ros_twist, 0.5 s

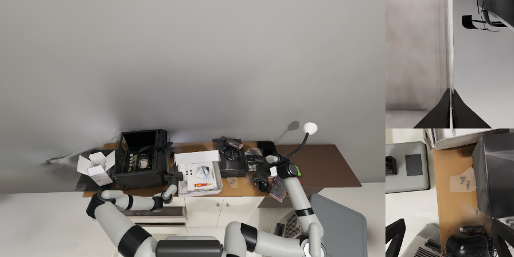R 397 -321 243, 4 46 -89, 100 -8 0, 89. L 454 109 229, 100 1 8, -2 100 5, 1. Camera -73 -32 1127, 66 4 -75, 2 -100 -3

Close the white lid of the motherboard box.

right_twist: {linear: {x: 0.000, y: 0.000, z: 0.000}, angular: {x: 0.00, y: 0.00, z: 0.00}}
right_gripper: {position: 0.090}
left_twist: {linear: {x: -0.080, y: -0.013, z: -0.064}, angular: {x: -0.08, y: 0.49, z: 0.13}}
left_gripper: {position: 0.019}
